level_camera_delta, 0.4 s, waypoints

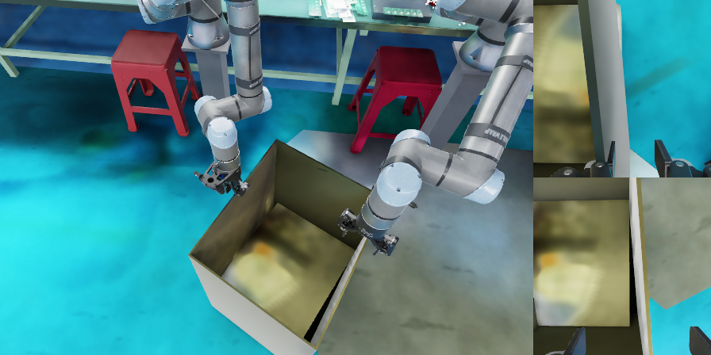R 256 865 375, -2 100 2, 82 3 -58, 87. L -103 1007 618, 2 100 -1, -82 3 57, 38. Camera 1555, 1 83 56, 100 -1 0

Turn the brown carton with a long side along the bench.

R500500500500500500501 L507491495500500500462
